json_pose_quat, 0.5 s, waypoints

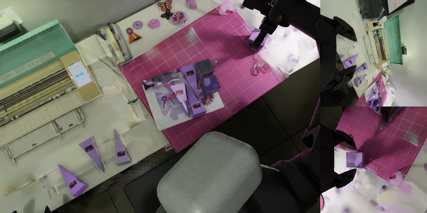R 424 -581 56, 0 0 -100, 51 -86 0, 75. L 259 458 240, 74 -29 -61, -37 -93 -1, 92. Camera 170 49 1140, 18 -10 -98, -50 -87 0
{"right": {"position": [0.424, -0.581, 0.056], "rotation": [0.000, -0.964, -0.267, -0.001], "gripper": 0.075}, "left": {"position": [0.259, 0.458, 0.240], "rotation": [0.080, 0.881, -0.168, 0.435], "gripper": 0.092}}

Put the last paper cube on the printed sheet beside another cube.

{"right": {"position": [0.424, -0.582, 0.037], "rotation": [-0.002, -0.965, -0.264, 0.000], "gripper": 0.066}}
